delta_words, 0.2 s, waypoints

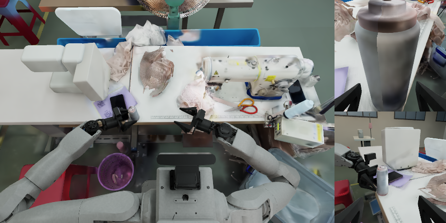R 44 835 368, -93 -4 37, 37 -1 93, 66. L -197 969 425, 86 29 43, 45 -1 -89, 67. Camera 1002, -1 91 42, 100 1 0

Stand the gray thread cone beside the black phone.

R left 1 down 3 tipaway 0 open 1 L right 3 up 9 away 1 tipaway 1 open 3
